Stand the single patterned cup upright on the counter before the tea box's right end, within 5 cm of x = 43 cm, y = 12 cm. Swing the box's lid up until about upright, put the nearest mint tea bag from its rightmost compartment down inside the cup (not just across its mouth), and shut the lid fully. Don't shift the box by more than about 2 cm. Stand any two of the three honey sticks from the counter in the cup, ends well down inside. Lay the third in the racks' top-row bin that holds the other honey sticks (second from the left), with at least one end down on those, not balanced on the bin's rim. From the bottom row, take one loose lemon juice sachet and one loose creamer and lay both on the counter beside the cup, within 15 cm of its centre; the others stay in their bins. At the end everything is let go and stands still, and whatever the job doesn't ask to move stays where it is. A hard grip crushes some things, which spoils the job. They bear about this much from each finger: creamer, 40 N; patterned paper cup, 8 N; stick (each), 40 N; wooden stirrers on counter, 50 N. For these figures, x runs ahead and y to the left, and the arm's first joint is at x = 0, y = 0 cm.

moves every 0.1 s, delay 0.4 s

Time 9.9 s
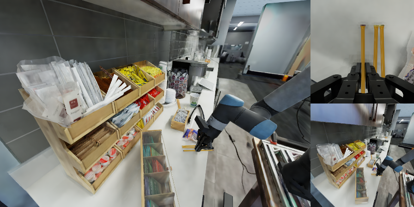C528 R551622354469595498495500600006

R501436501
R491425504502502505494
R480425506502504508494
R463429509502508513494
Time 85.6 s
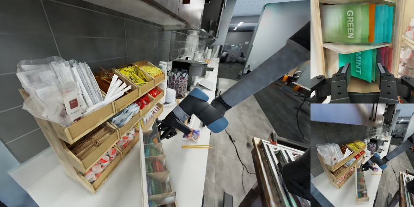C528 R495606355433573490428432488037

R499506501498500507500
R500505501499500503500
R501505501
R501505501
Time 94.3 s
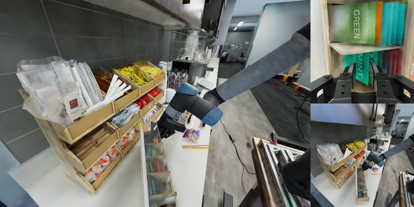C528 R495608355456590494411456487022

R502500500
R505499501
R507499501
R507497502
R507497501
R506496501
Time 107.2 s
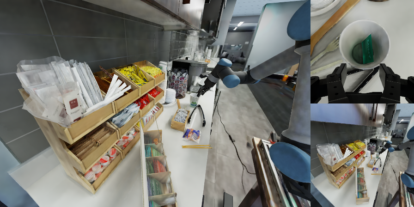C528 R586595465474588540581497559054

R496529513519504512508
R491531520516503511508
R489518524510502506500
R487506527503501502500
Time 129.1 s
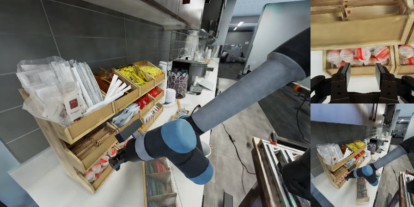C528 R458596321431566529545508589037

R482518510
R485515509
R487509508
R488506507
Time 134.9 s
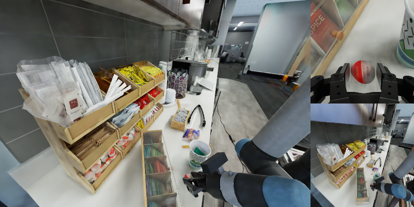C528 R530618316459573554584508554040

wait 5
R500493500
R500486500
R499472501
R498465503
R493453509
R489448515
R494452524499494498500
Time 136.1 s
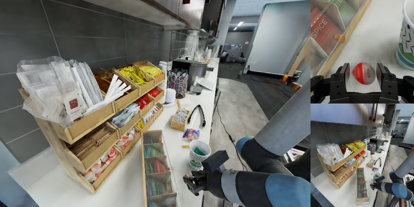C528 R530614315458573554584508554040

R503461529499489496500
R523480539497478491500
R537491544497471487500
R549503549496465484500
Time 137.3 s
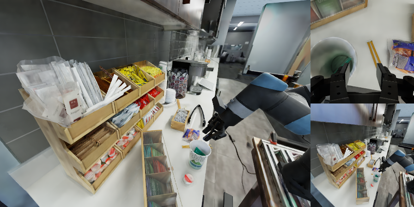C528 R554592350460591513524497597040

R504500505
hold
hold
hold
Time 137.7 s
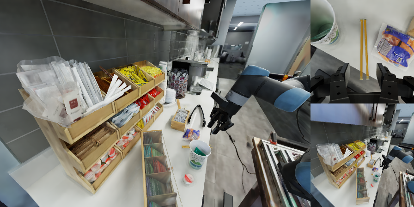C528 R565593360468595499496499600040

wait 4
R500506500500500498500
R500512500
R501528500500500494491
R501540500500500491491
R501549499500500488491
R501549499500500488500
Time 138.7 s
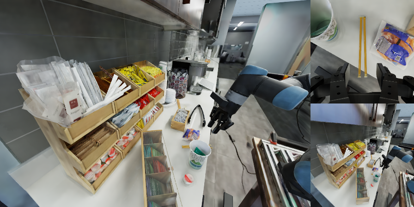C528 R565594361470595499496500600040

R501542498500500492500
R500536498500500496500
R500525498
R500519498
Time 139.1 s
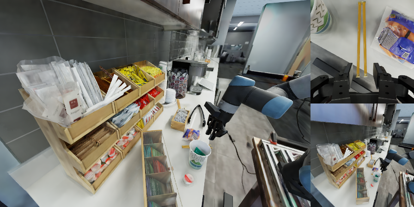C528 R566608362481598499496500600031

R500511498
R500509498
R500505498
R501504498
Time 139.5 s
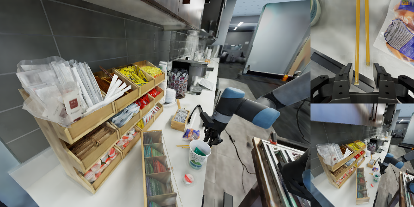C528 R566620362486599500496500600031

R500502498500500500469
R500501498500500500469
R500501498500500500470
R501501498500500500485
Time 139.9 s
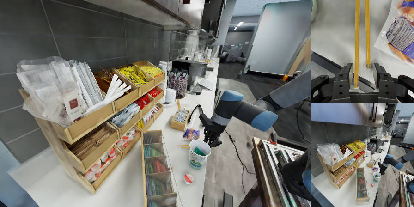C528 R566623362486599499496500600031

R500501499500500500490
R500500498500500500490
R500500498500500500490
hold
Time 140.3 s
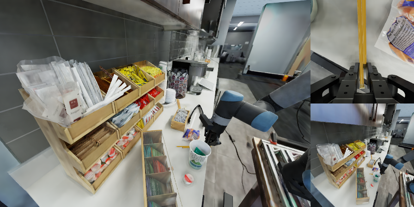C528 R566623362486599500496500600010

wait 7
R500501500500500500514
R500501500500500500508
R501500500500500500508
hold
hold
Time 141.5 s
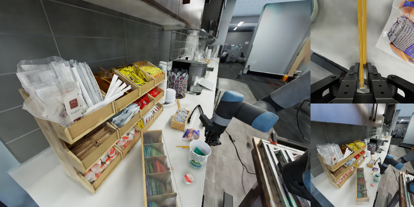C528 R566623361486599500496500600010

hold
hold
hold
hold
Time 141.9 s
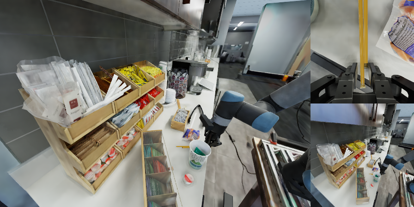C528 R566623361486599500496500600018

hold
R497499500
R495497499
R490497499
R488498499
R489500499
R492502499
R496502500
R497502501
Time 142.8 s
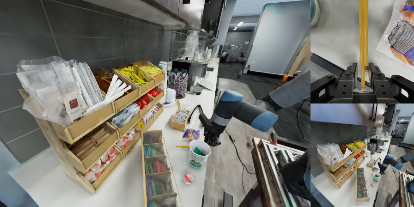C528 R564622361486599500496500600018

R499501500500500500482
R499500500500500500482
R499499500500500500483
R499500500500499500489
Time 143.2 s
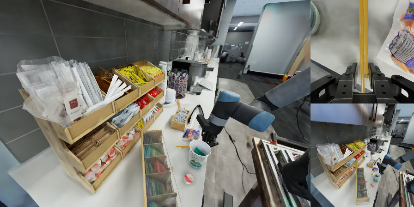C528 R562623361486599500496500600018

R499500500500499500490
R499500500500500500490
hold
hold
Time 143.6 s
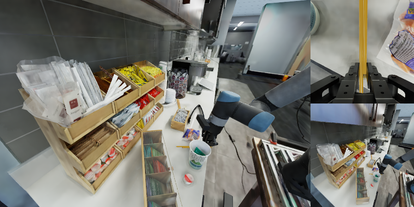C528 R562623361486599500496500600011

hold
hold
hold
hold
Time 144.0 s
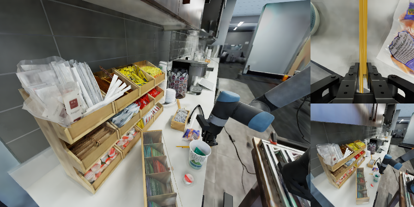C528 R561623361486599500496500600010

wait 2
R500493500
R500486500
R500477500
R499473500500501499490
R500460501498504495490
R501450502496507492490
R502437503495509490490
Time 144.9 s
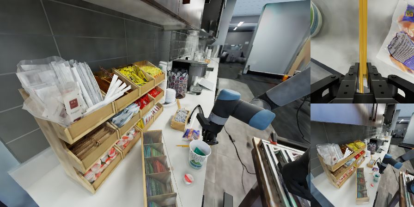C528 R561620360486599499496500600010

R502432502494510489490
R499432495493513485490
R496436488491516481490
R490449473488521476490
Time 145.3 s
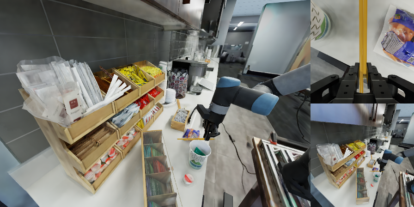C528 R562606361493600496502504600010

R486459464486524473490
R483469456485526471490
R482470456485525471490
R482472456485525471490
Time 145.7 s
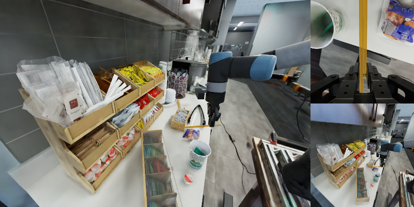C528 R561582358512598485520512597010

R482472456485525471490
R483473458486524472490
R483474459487523473490
R487481470490517481490
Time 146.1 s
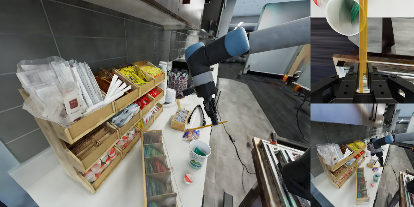C528 R556570343537584460554515582010

R490487479493512487490
R496495491497505495490
R498498497499502497490
hold
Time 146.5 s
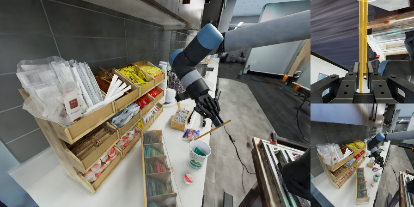C528 R550560327547560435579504561010

hold
hold
hold
R499507501
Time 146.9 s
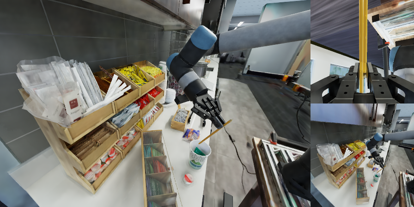C528 R548558324546553429584500555010

R498514503
R496527505
R496535507
R497541505
R499542503
R501540501
R501539501
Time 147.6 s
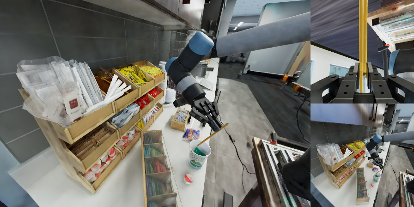C528 R547564325546553429584500555010

R501529501
R501521501
R501514500
R501513500
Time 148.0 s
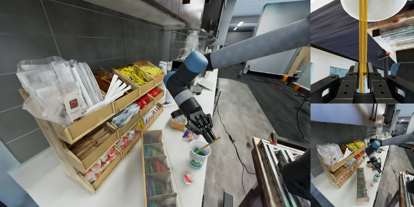C528 R546578326546553429584500555010

R500509501500500500514
R500504501500500500513
R501501501500500500513
R501501500500500500505
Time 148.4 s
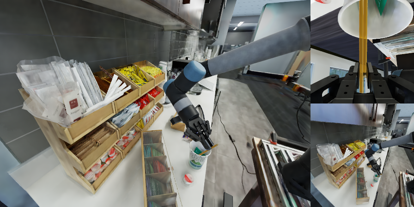C528 R546586326546553429584500555010

hold
hold
hold
hold
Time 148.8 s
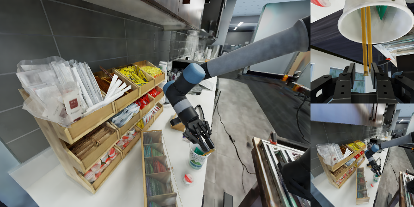C528 R546587326547553429584500555024

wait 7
R499493502
R498486503
R497471505
R496462506
R494462510505499506500
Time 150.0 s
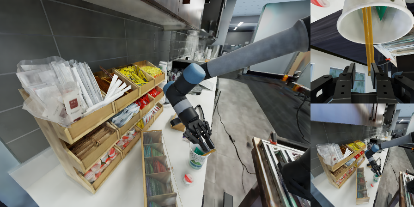C528 R547587326547553429584500555023

R493469513511497512500
R492478517519495521500
R491484519523494525500
R491490519526493528500
